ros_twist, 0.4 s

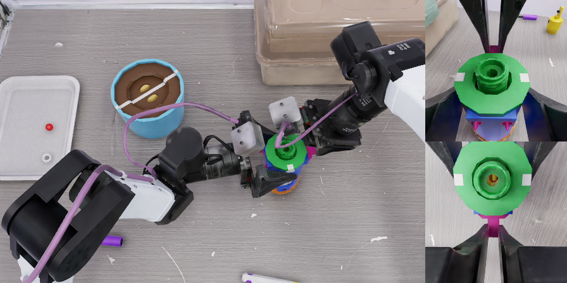R 331 -142 128, -9 48 -87, 98 20 1, 13. L 320 -86 108, 20 -98 0, -98 -20 0, 70. Camera 0 8 856, 42 4 -90, 2 -100 -4

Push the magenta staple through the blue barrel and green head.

right_twist: {linear: {x: -0.002, y: 0.004, z: -0.001}, angular: {x: 0.03, y: -0.01, z: 0.00}}
right_gripper: {position: 0.026}
left_twist: {linear: {x: 0.002, y: 0.000, z: 0.000}, angular: {x: 0.00, y: 0.00, z: 0.00}}
left_gripper: {position: 0.090}
